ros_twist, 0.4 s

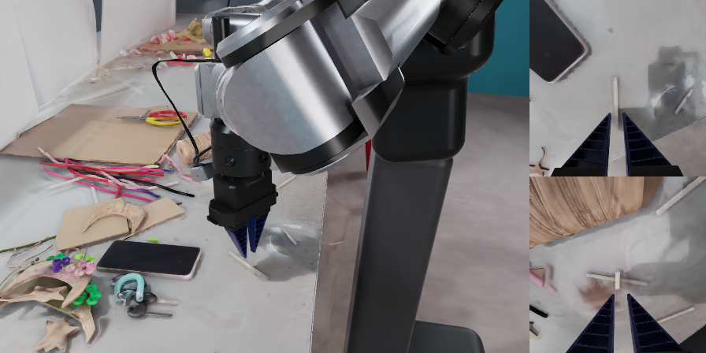R 291 -64 34, 0 0 -100, -82 -57 0, 20. L 209 249 36, 0 0 -100, -56 -83 0, 19. Camera 71 831 520, 16 -85 -50, -98 -19 0

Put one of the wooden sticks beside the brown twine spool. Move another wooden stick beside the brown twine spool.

right_twist: {linear: {x: 0.002, y: 0.004, z: -0.004}, angular: {x: 0.02, y: 0.00, z: -0.11}}
right_gripper: {position: 0.019}
left_twist: {linear: {x: 0.000, y: 0.000, z: 0.000}, angular: {x: 0.00, y: 0.00, z: 0.00}}
left_gripper: {position: 0.018}
